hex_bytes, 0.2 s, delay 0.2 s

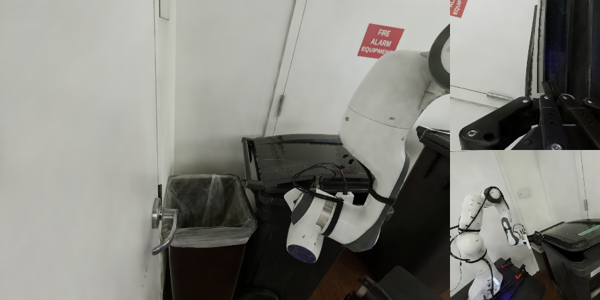R 399 423 655, 46 -7 89, 20 98 -2, 3. Camera 591, 6 46 88, 99 -12 0

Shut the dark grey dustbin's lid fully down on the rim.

7E98D07E67D67F9838FFF
